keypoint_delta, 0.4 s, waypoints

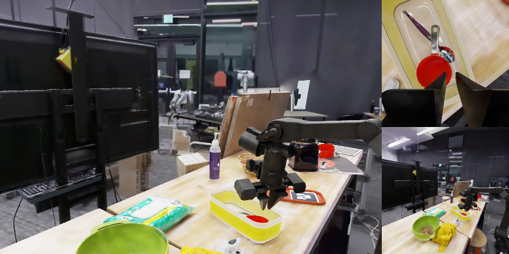R 219 350 686, -1 96 28, 98 -5 20, 15. Camera 432, 0 18 98, 100 -1 0

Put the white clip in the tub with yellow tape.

R484473477491501488495499505
